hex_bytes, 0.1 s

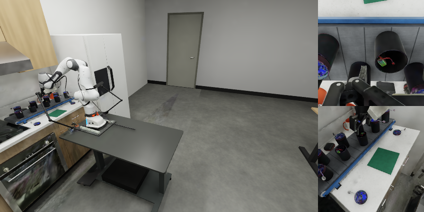R -1353 734 1655, -32 94 14, -37 1 -93, 83. Camera 1081, 0 45 89, 100 0 0

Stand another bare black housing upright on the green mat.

8078048AB800800800000
